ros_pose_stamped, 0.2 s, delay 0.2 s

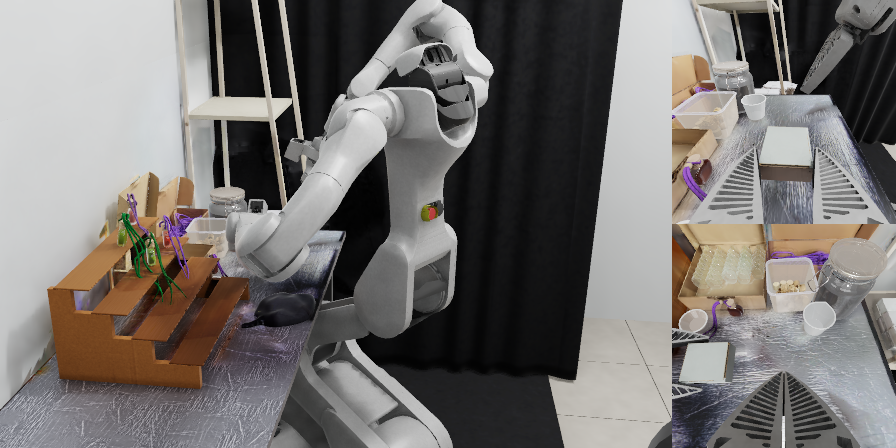R 208 -63 131, 40 25 -88, 54 -84 1, 0. L 157 75 91, 56 -69 -46, -78 -62 -2, 72. Base. Camera -1224 1324 831, 63 -69 -34, -74 -67 0
right_pose: {position: {x: 0.2078, y: -0.0626, z: 0.1308}, orientation: {x: -0.930, y: -0.273, z: -0.235, w: 0.066}}
right_gripper: {position: 0.0000}
left_pose: {position: {x: 0.1570, y: 0.0753, z: 0.0907}, orientation: {x: 0.768, y: -0.376, z: 0.470, w: 0.219}}
left_gripper: {position: 0.0719}
base: {forward: 0.0000, left: 0.0000, turn_left: 0.000}

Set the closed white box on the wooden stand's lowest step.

right_pose: {position: {x: 0.2077, y: -0.0626, z: 0.1307}, orientation: {x: -0.930, y: -0.273, z: -0.235, w: 0.066}}
left_pose: {position: {x: 0.1260, y: 0.1125, z: 0.0920}, orientation: {x: 0.786, y: -0.342, z: 0.473, w: 0.202}}
left_gripper: {position: 0.0688}
